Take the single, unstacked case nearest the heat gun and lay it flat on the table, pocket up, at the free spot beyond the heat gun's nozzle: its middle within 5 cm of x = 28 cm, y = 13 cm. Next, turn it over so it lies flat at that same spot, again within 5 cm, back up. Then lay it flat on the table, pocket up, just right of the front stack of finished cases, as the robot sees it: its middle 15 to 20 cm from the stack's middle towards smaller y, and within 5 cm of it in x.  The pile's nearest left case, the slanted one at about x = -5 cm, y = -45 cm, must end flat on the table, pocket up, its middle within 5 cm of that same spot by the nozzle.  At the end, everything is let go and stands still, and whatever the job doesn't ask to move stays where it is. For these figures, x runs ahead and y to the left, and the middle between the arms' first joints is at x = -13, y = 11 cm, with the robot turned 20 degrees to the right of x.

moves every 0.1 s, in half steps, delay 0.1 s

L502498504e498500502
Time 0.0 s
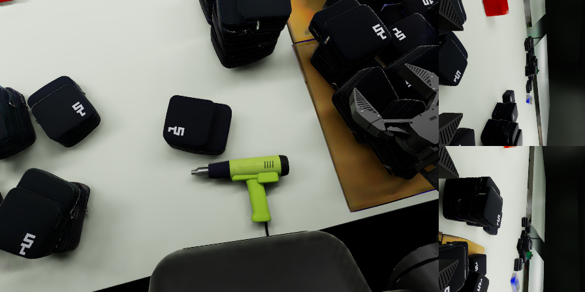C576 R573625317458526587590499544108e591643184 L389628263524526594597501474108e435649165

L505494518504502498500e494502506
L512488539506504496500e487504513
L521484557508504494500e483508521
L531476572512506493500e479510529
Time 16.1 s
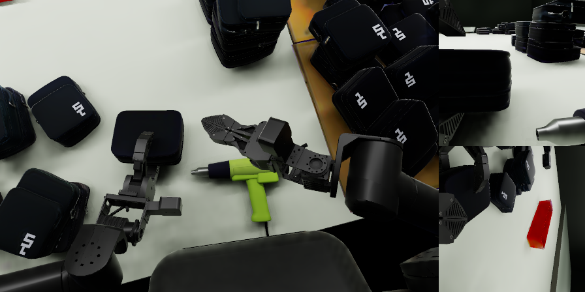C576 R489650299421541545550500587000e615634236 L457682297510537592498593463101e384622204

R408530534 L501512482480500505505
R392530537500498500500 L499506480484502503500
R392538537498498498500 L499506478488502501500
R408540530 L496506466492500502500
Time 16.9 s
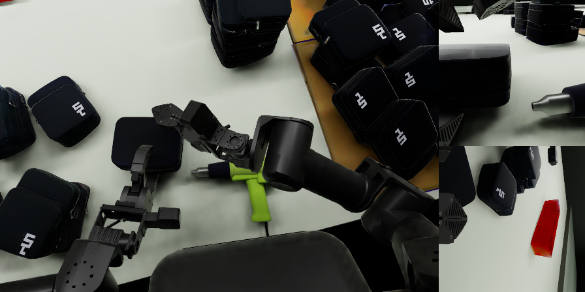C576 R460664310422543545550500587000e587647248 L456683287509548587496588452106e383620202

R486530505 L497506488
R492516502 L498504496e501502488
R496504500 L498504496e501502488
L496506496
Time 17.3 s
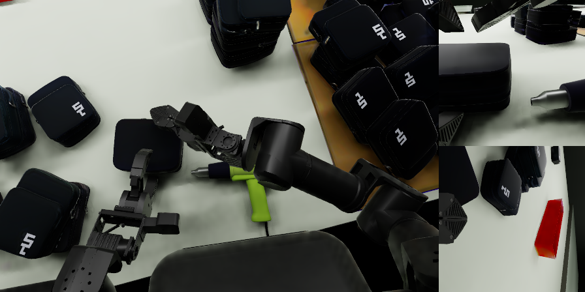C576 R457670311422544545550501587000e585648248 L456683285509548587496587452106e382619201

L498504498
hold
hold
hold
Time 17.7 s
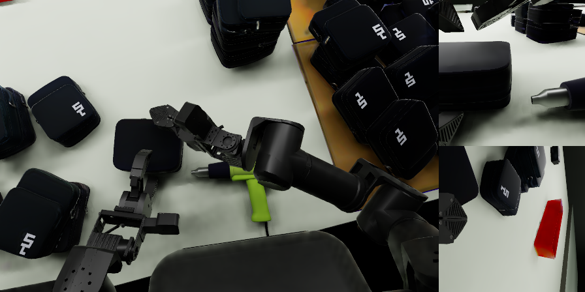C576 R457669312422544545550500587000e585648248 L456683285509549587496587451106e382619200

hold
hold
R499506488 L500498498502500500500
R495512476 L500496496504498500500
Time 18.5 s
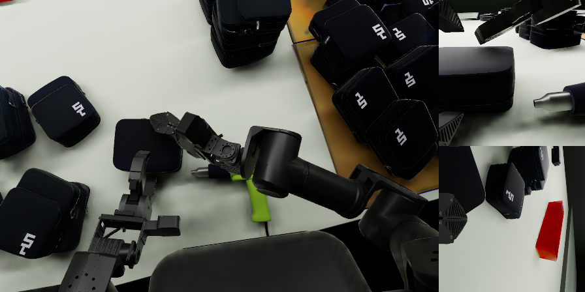C576 R457674308421543545550500587000e586649245 L455681284506544590497590457106e384621199

R506528502 L505498488506494498500
R508526506 L504498492504496498500e511516478
R509526512498500494500 L502500494e507508478
R511526519496502494500
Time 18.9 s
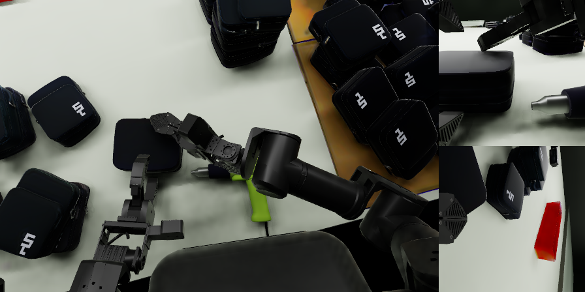C576 R456675309420541545549500587000e586649245 L455680283503540592499592460106e386625196

R511526523496502494500
R511528523498502494500
R511528521498502494500 L503498514
R511528515496502494500 L503500528
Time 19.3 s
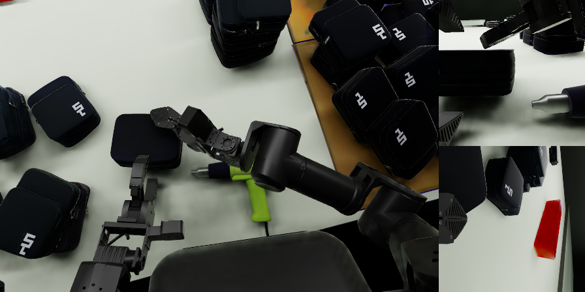C576 R456675313421541545549500587000e585648246 L455681283503540591499592460106e386625196

R512526507496500494500 L502498546e508512506
R510526500496500494500 L501498558e510516510
R510524498498502494500 L498498550
R510524498498502494500 L498498540
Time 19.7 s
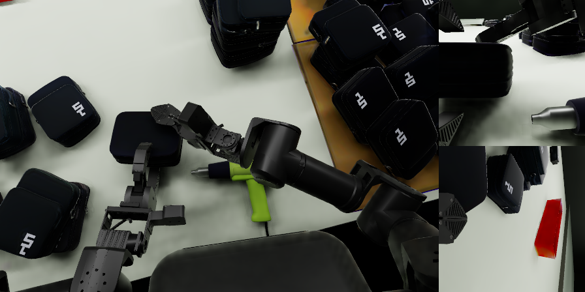C576 R456675315421541545549500587000e585648247 L456681291503540591499591460106e387627198

R510524496496500494500 L501500520502500500486
R508524496496500496500 L500498508504500500486
R508522496 L500500498504500500460
R508522498 L500502496504500500467
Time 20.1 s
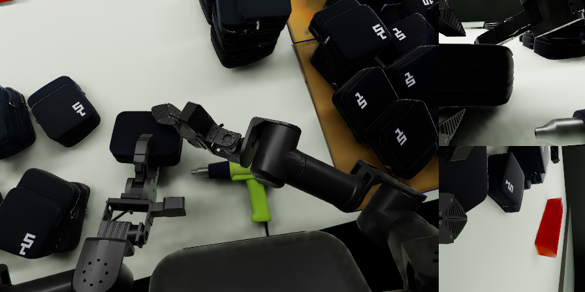C576 R457675315421542545550500587000e585648247 L456681295503539592499592461092e388628199

R508520498 L502502496504500500462
R506518496 L502500498504500500477
R512496493 L502478500502498494478
R519472489 L502454500501496488478
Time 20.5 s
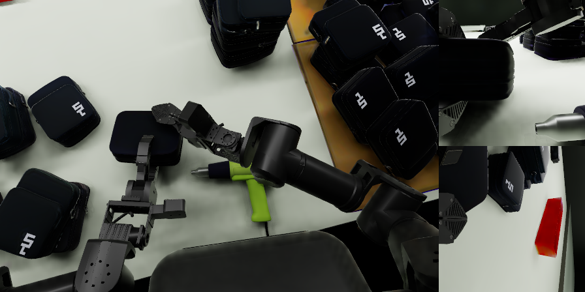C576 R457675315421542545550500587000e585648248 L456681294503537593500593463072e388629198

R529438485 L498436504503494486478
R533414480 L498428510505494486490e493488486
R584406456e570488461 L496452508504496492490e499496484
R633402434504500504500e620470428 L496478506
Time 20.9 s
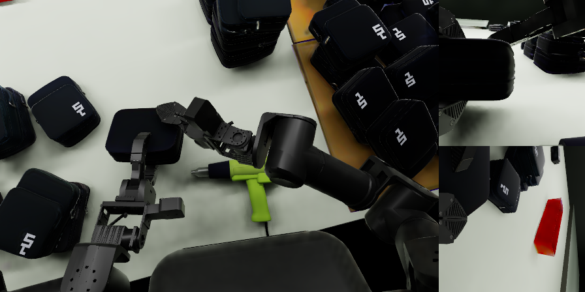C576 R465663310422545544549501587000e592645246 L456672294503537593509592463071e387627197

R647420433504502506500
R639438439506502504500 L500496502
R580468464 L500496502
R525492487 L500496502
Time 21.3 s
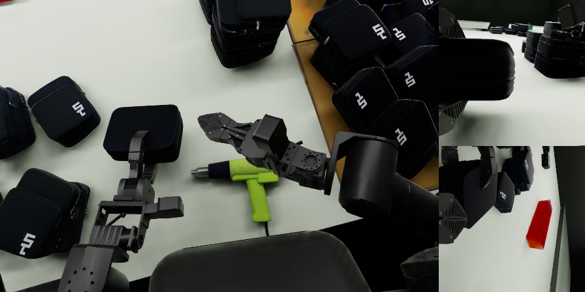C576 R491649298421541545550500587000e616635232 L456671294503537593509592463071e387627196

R500494498
R500492500
R500492500
R498492500
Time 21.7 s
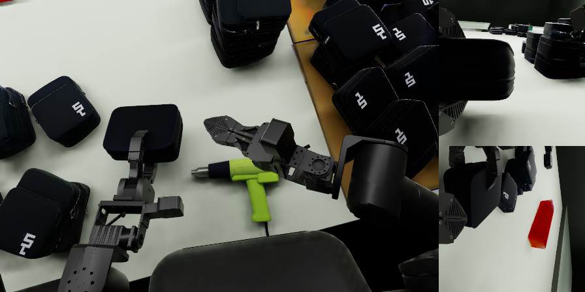C576 R493649297421542545550500587000e619632231 L456670295503537593509593463071e387627196

R498494500
R498496500
hold
hold
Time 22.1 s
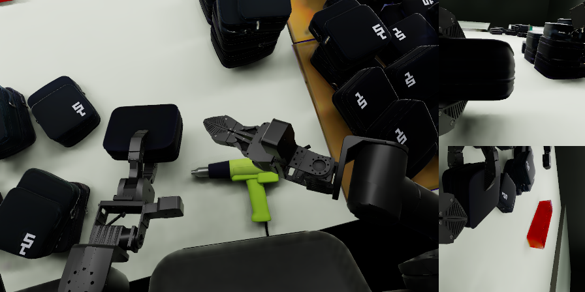C576 R493648297421541546550500587000e620632230 L456670295503536593509593463071e387626195

hold
R514504503506504500514 L498494498500496492490
R530510503512508501508 L498490496503494482490
R556528497518516499518 L494482492504488466490
R574536498524524497513 L487474487504482454490
R587548490522528491522 L483462487507476440490
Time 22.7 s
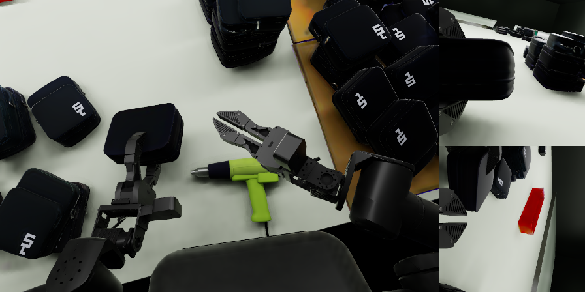C576 R503648300427530562561486578017e626625222 L456667292504534594535588467071e386622188

R591548488521530487516 L479462485507474432490
R595540490519534485521 L473462483507472426490
R598534495519538483514 L471468477506472420490
R608528499517544479519 L471476475504474418490
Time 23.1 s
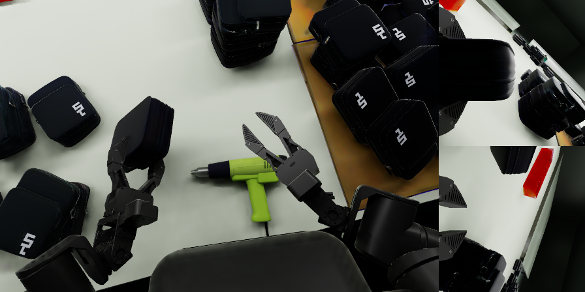C576 R521653301446524581575468559037e631618212 L454659289503527596578560480071e385615177

R618526502515548475514 L473484473502476418490
R620520500513550473518 L475494473502478424490
R620520498509552472513e465528426 L479498473499480428490
R613520489505550474515e456534424 L483510471495480430490e536512458
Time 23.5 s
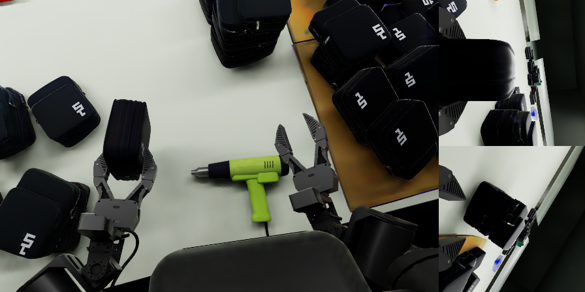C576 R546657302483519597582448524058e629619203 L449654285502522598600505497071e391612163

R609518485501550476510 L487516471493480430490e536512464
R601520473497546476513 L490528467492480426490
R594520460495542480509 L486532463490478421490
R597524447489542479512 L486540461488476421490
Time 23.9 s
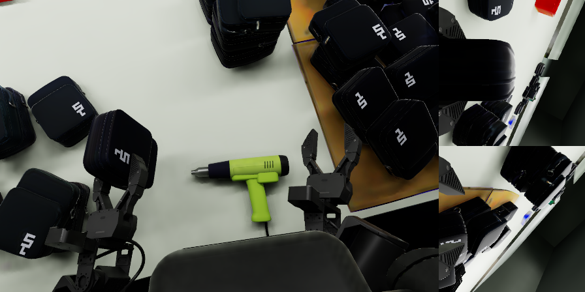C576 R568660298521517596574433495073e620625190 L446656279500526597587453513071e398615154

R605526439487544479508 L488540461488474423490
R603526433487542483510 L490540463487474427490
R601528431485540483507 L492536466489476431490
R589524436485534485508 L493530472491478441490
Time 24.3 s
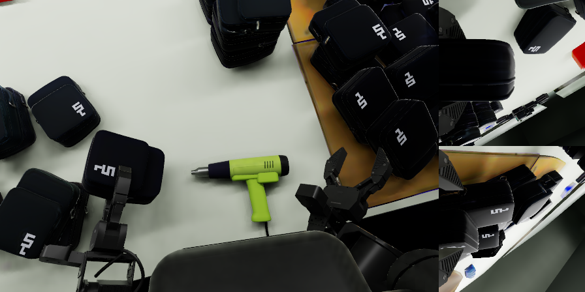C576 R589664286552519583560423480085e612625179 L442665272499535594545416532071e404614149

R579520442486530489505e453490444 L495526476490480451490
R556516457490522494500e458492454 L499516482494486466490
R538514466492514496500 L501510488497490478490
R519506483496506498500 L500506494498494490490
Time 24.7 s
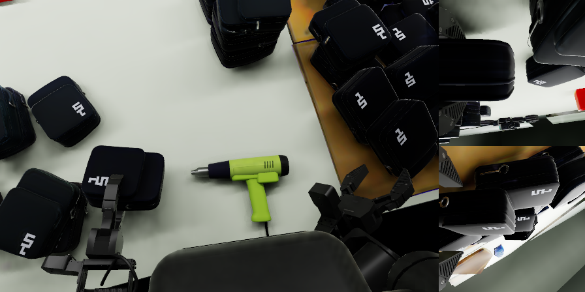C576 R604668275568522570551417476090e604624169 L440670267498541591511409541071e404612147

R508504492
R502502498
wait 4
R506508506498502498500 L496506500500498496490
R509514512498504496500 L492516498500496494490
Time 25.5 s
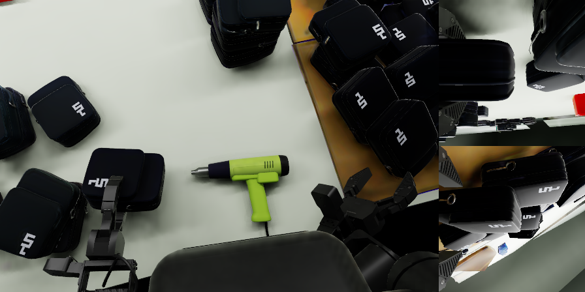C576 R605668274569522569550417476090e603624169 L441671267498542591509409542071e405613147

R515520527500508496500 L484528497500492492490
R518526535500510496500 L478538497500488490490
R524522539500508496500 L480536499500490492490
R526518539500506498500 L484532499500492494490
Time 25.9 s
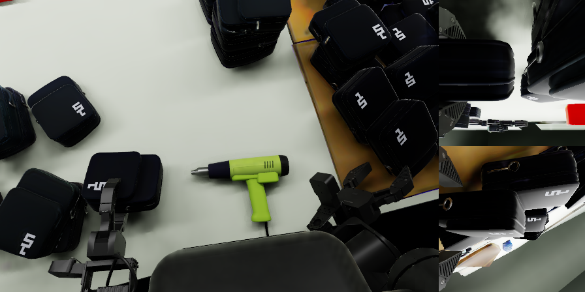C576 R608673279573521565546415475090e599631173 L438677266495542591499409542071e407614146

R534512538 L490522500
R538508538 L496514500
R544504538 L500510500500500500514
R546502538 L500510498500500500512
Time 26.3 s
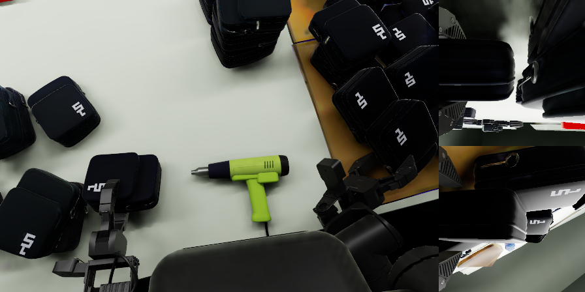C576 R615676287574521563546415474090e599635178 L436680266493541591497409541071e409616146

R539500530 L500508496498500500526
R529500523 L500506494498500500520
R515498513504502496491 L500508492496500500518
R506496506504504494491 L501510488494502500510
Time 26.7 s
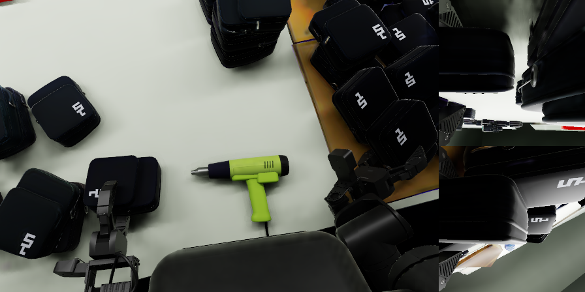C576 R622677292575519563544415473089e601636181 L436681266493542591496409541099e409616146

R500498502506506492472 L503512484490502500508
R498496502509506488476 L501514480488500499505
R498498502506506490472 L501508478492500500500
R498498502504504494480 L503508474492500500500
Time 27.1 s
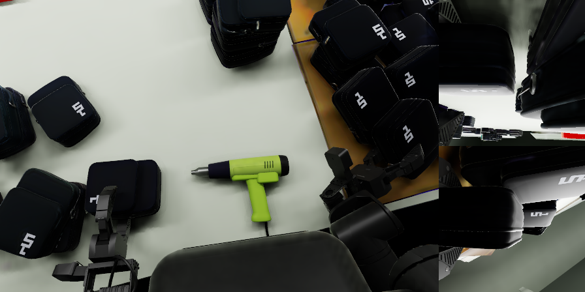C576 R622677292579512560537413468070e599639183 L436683262494547588496412547106e408614145

R498496502504502496480 L504506466
R500496502502500498480 L506504458
R494478502500494498490 L506502456
R486458499498488498490 L504500460
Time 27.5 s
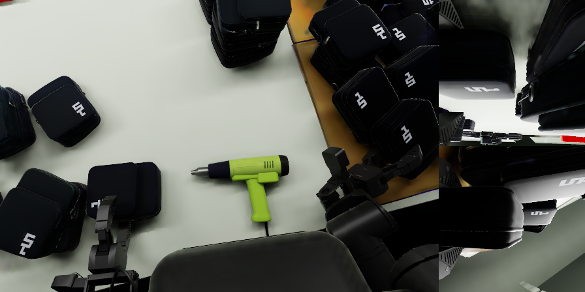C576 R621676292579510560536413467069e599639183 L437683256493548587496412548106e408610143

R476432495496478498490 L503482470500504500500
R470416493494472498490 L501466480502504500500
R478424491494476498490 L501444488506506500500
R482442493496482498490 L500428492508508500500
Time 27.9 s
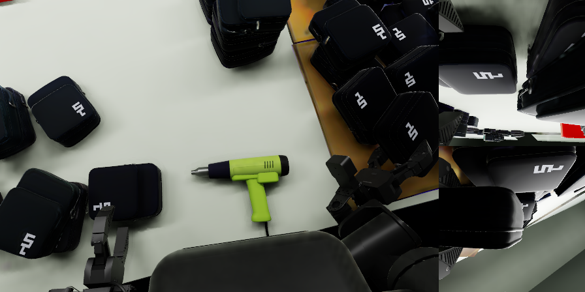C576 R616661291568512572540411477069e608629179 L437675251495545589497411545106e404600143

R492468496498490498490 L500440494504506500500
R498488500 L500456494502504500500e486454503
L500478496e498474498
R500496502 L500496496
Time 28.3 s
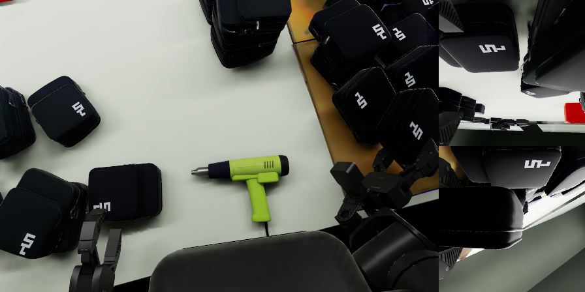C576 R615658290565513575541411480069e612624177 L437665250498543590498410543106e400592144

R500496502
R500496502
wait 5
R486488507502496500490
R469478517504492500490
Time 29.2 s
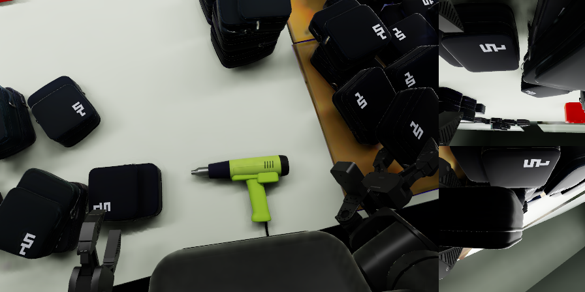C576 R615657290565512575541411480069e613624178 L437665250498543590499410543106e400591144

R438460533510484502490
R414444546514478505490
R389430555514470505490
R373424562516464507490
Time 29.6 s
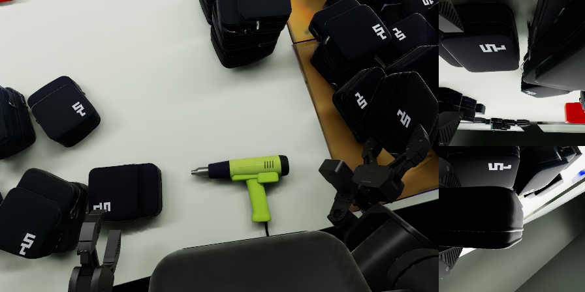C576 R598646299552507585545413480069e616627188 L437666250498543590499410543106e400591144

R359428563516458509490
R353434563514456507490
R353448555510456506490
R356460547508454504490
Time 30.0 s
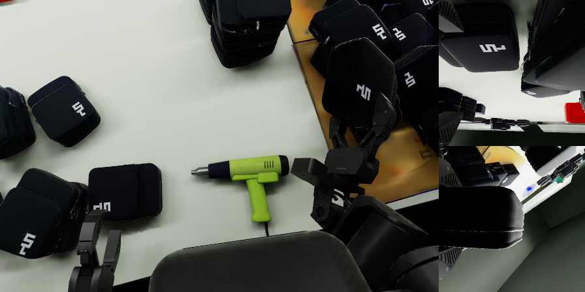C576 R573635310527502596554417487069e620631206 L437666250498543590499410543106e400591144

R350480537502450492490
R346494529499446480490e502490622
R335500518504440462490
R325504510508436450490
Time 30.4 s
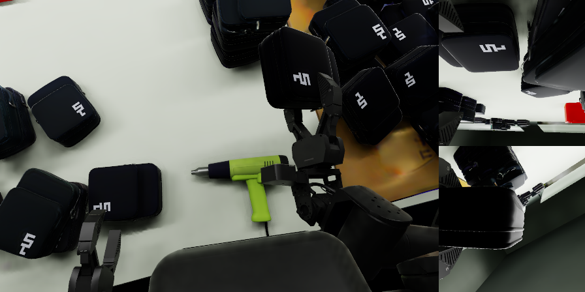C576 R541633316490502599548412507069e621630229 L437666250498543590499410543106e400591144

R326508498512432451490
R328506488516430455490
R343518469514432465490
R358526457509434474490e496458544
